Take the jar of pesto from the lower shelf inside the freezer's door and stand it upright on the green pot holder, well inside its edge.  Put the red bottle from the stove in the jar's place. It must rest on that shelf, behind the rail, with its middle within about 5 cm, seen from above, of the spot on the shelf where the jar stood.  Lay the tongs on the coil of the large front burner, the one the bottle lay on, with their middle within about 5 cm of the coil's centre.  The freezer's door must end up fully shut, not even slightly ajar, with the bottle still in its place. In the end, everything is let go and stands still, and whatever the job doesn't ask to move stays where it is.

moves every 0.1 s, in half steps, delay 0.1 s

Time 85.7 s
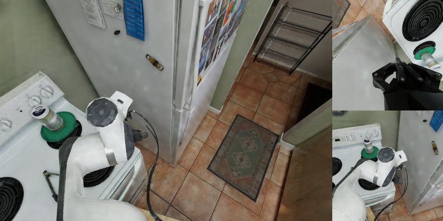C557 R444664341481589542406496466000e500585205

R295574421493472496500e489494582
R298578403495470496500e476498579
R276588366497466495500e464502582
R328568394497474497500e467502561
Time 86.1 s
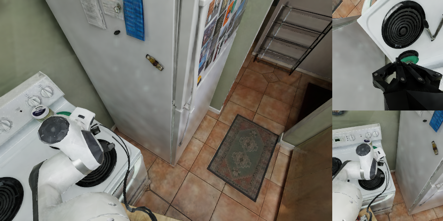C557 R413675326479591535412498453000e499584215

R338570382497474497500e458506556
R351568376498474499500e452508549
R347572355500472497500e445510545
R356574344498472499500e441512537
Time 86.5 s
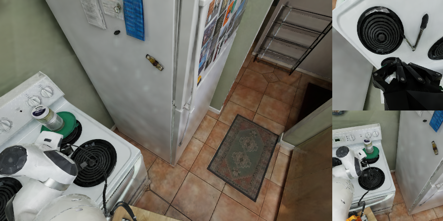C557 R388685306477592531419500441000e494585223

R379566358498474499500e445512529
R408554388500480500500e454512521
R439536426500486500500e467508514
R464522459500490503500e480506509
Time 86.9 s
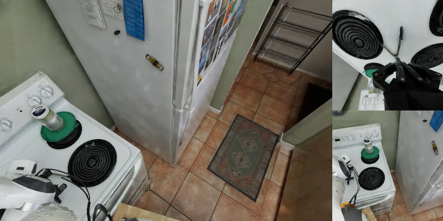C557 R372694285476593527426501433000e487586226

R478510482500494503500
R486506491
R489504491
R489506491
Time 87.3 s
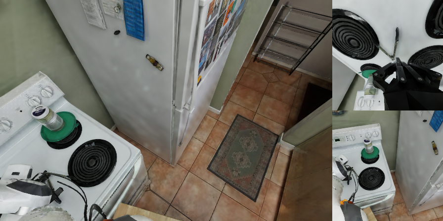C557 R369695283476593527427501431000e485587227

R490506490
R492506491
R495506493
R498504496
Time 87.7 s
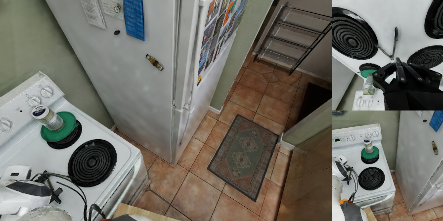C557 R368696282475593527428501430000e485587227

hold
hold
hold
hold
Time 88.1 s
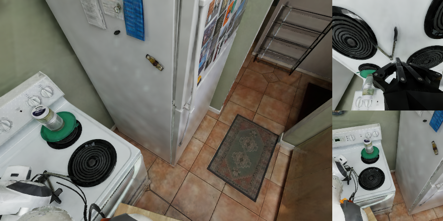C557 R368696282474593527428500430000e484587227

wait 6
R503512500491500492540
R504522501484500484540
R504536501477500478537
R496540502470498473528
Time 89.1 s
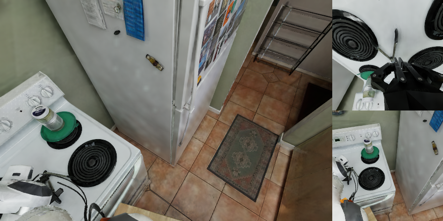C557 R369698282477594525427501431016e483587228

R487544503467498470519
R483548504466498472510
R480558502468496473500
R480562502471496479500
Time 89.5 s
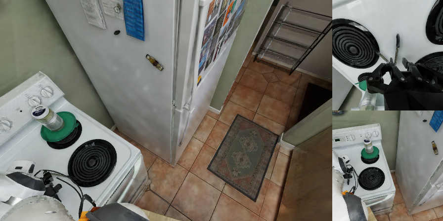C557 R371704282491599513426502432040e477590233

R482560500476496482500
R484550497479496488500
R485540496484496492500
R487528494485496496500
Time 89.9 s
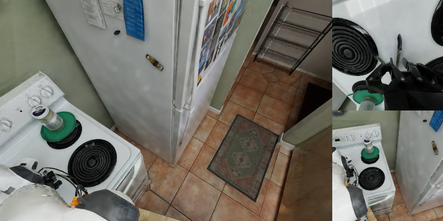C557 R370713283498600506426503432040e470594238

R489522494487496497500
R491518495488496498500
R491516495490496500500
R490516497490496500500
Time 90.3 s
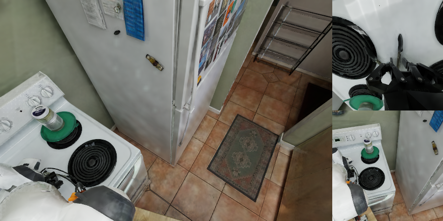C557 R370717283500600504426503432040e468596240

R488516495490496500500
R487512497492496501500
R486508499492496501500
R486504499493496502500
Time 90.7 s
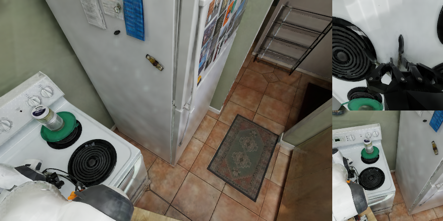C557 R371719282501600503426503432040e467596241

R486500499493496502500
R486500499493496502500
R486500499493496502500
R488500498493496502500
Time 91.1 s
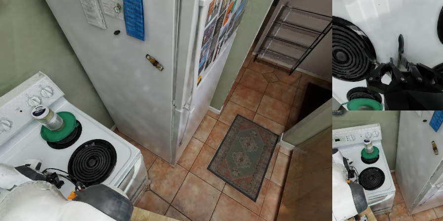C557 R370720282501600503427503432040e466597241

R493502499494496501500
R496502499
hold
R502498494
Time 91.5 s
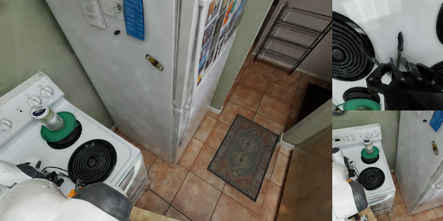C557 R368720283500600500428500431040e466597242

R502498494
R504496495
R504496498
R506498499
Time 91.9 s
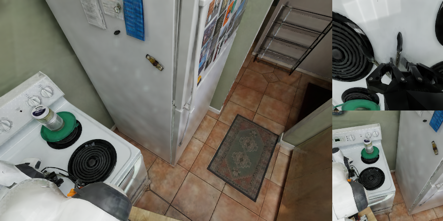C557 R368720282500600500428500430040e465598242

R504498501
hold
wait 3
R501498498500502500460
R501498498500502500460
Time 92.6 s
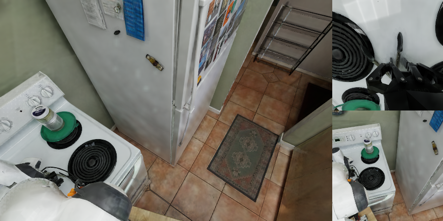C557 R368720282500600500428500430038e465598242

R501498498500502500463
R501498498500502500473
R501498498500502500482
R501500498500500500488
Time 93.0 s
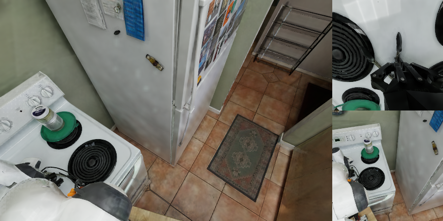C557 R368720282501600500428500430011e465598242

R503502500500500500489
R502504501500500500489
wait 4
R506476502
R511448506
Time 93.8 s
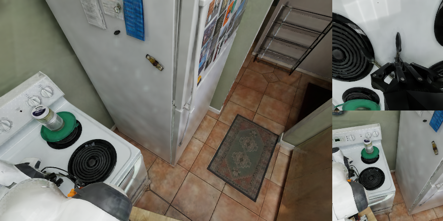C557 R368719282500600499428500431010e466597242

R535422521
R559406536
R577422548
R589448550
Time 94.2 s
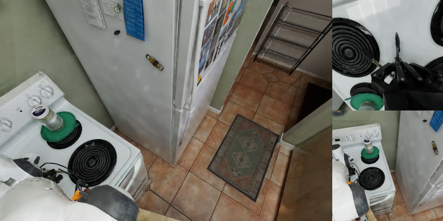C557 R373711286501600499427500432009e470594240

R593472548
R571486530
R569492529
R570492532
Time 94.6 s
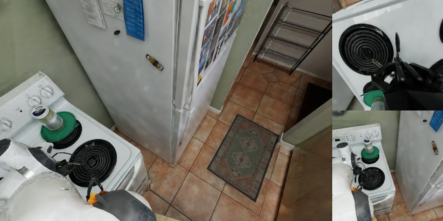C557 R385707294502600499427500432009e477591238

R576492540
R558490533
R556500533503496505491
R550508531503496505491
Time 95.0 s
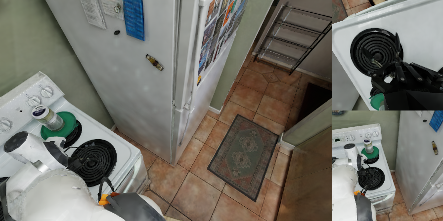C557 R395707299503600498427501432009e481590237

R545514530503496505491
R541514529503496505491
R526516522503496505491
R514518514505496507491
